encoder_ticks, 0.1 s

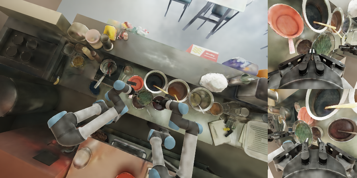R joints -178 -112 119 -99 -58 3, 326 -56 313, 0 52 -85, -1 -85 -52, 34. L joints -215 -112 129 -127 -116 -39, 330 134 282, 0 -53 -85, 0 -85 53, 4. Camera 252 135 1257, 12 4 -99, 35 -94 0
22,778,3406,924,1383,2077,34,-396,772,3519,606,731,1600,4

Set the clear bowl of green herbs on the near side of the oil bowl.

22,783,3401,924,1385,2072,34,-396,772,3519,606,731,1600,0
